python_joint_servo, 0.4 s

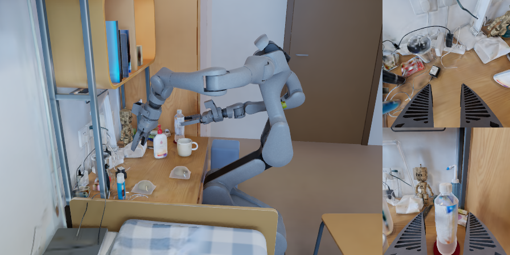R joints -124 -9 1 -137 8 -7 -6, 431 -241 139, 97 0 -25, 0 -100 0, 99. L joints -22 68 97 -106 -118 56 32, 580 244 172, 40 -14 -91, -34 -94 0, 68. Camera 108 1778 843, 13 -93 -34, -99 -14 0
right.servo_j([-2.163, -0.161, 0.011, -2.394, 0.132, -0.126, -0.108])
right.gripper.move(0.099)
left.servo_j([-0.389, 1.189, 1.687, -1.848, -2.065, 0.974, 0.564])
left.gripper.move(0.068)

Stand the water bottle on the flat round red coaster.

right.servo_j([-2.376, -0.158, 0.024, -2.464, 0.115, 0.004, -0.108])
right.gripper.move(0.100)
left.gripper.move(0.069)
